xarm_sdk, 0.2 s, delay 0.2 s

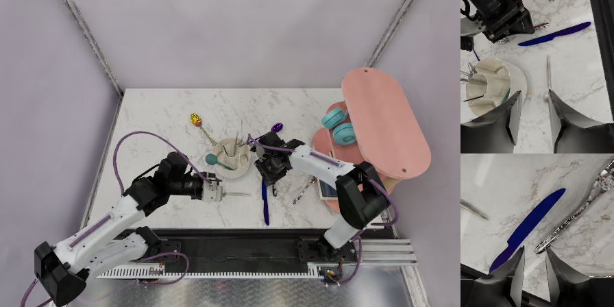R 247 -119 57, 16 21 -96, 57 -82 -9, 25. L 167 66 204, 14 -87 -48, -90 8 -42, 30. Camera -144 24 956, 50 1 -87, 0 -100 -1
right.set_servo_cartesian([247.5, -119.2, 56.9, -174.7, -14.4, 33.5])
right.set_gripper_position(248)
left.set_servo_cartesian([166.8, 65.9, 203.7, -138.6, -50.6, -129.3])
left.set_gripper_position(296)

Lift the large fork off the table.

right.set_servo_cartesian([298.4, -140.5, 55.5, -178.5, -14.2, 4.5])
right.set_gripper_position(265)
left.set_servo_cartesian([168.7, 54.5, 182.8, -139.7, -18.4, -139.5])
left.set_gripper_position(303)
